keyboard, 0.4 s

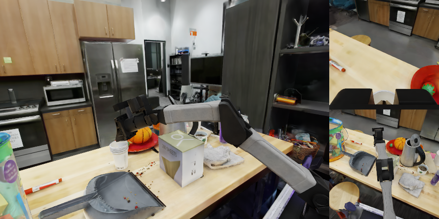R -216 313 638, -84 39 37, 41 0 91, 5. Camera 449, -1 27 96, 100 4 0

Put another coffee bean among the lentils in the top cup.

> f3 z12
